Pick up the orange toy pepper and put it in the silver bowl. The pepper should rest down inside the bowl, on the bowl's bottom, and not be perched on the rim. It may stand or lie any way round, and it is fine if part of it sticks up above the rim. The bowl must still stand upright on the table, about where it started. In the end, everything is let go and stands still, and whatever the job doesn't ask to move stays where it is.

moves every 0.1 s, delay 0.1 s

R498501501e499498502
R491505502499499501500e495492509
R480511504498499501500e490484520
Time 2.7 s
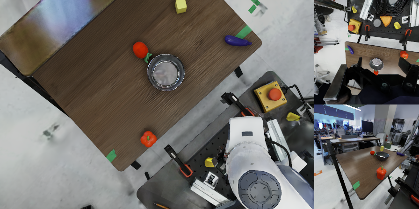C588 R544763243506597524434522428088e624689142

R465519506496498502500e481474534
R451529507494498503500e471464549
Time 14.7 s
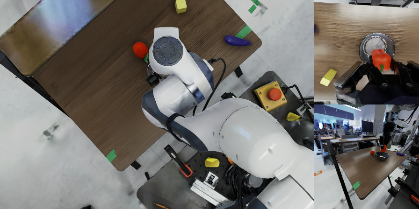C588 R503828288500600500430500429042e560687219

R502500498
R502501499
hold
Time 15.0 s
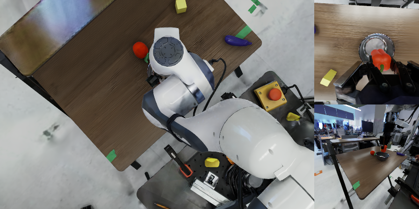C588 R503828288500600500430500429042e560687218

hold
hold
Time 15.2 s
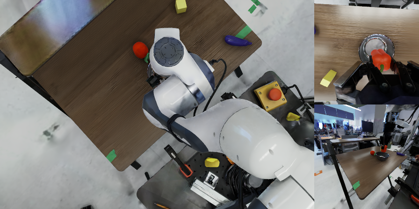C588 R503828288501600500430500429042e560687218

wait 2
R499514501
R499525501
R498527501
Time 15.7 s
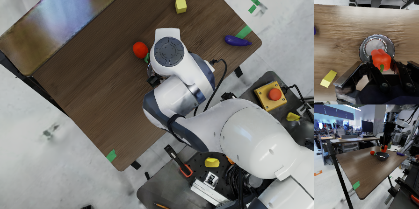C588 R504829287501600499430500429042e559688219

R497532502
R496533504
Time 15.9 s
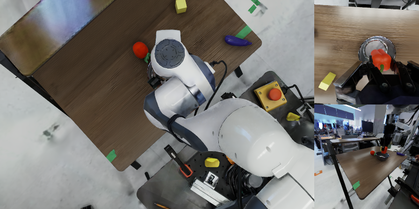C588 R504832287501600499430500429042e558689220

R496531505
R495528505
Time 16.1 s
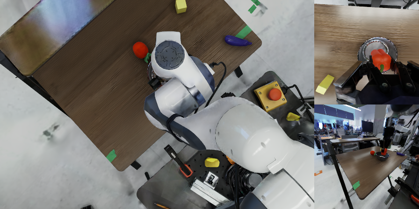C588 R504836286501600499430500429042e557690221

R495522506
R494519506
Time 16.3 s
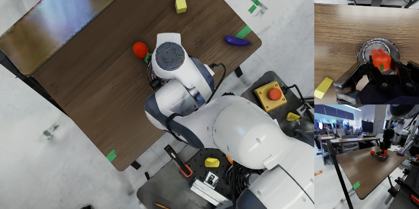C588 R505839286501600499430500429042e556691222

R493517507
R493517507
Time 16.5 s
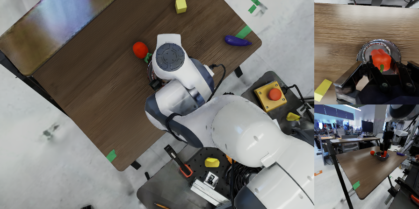C588 R505840286501600499430500429042e556692223

R493518507
R493519508
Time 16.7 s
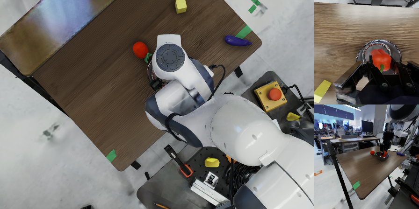C588 R505841286501600499430500429042e555693223

R493517508
R493514508
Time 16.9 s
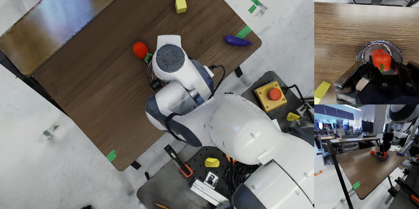C588 R505843286501600499430500429042e555693224

R492511508
R492509508
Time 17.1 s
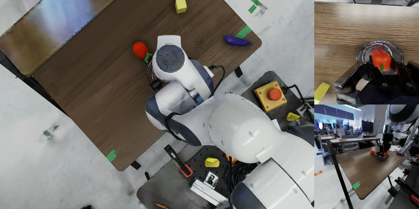C588 R505843286501600499430500429042e555694224

R492508508
R493508508
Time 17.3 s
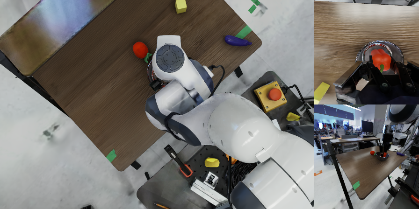C588 R504843286501600499430500429042e554694225

R494508507
R496507505
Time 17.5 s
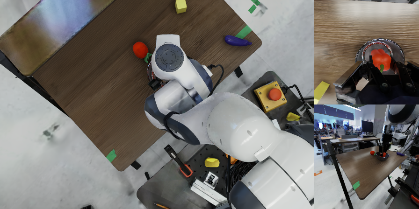C588 R504844287500600500430500429042e554695225

R498504503
hold
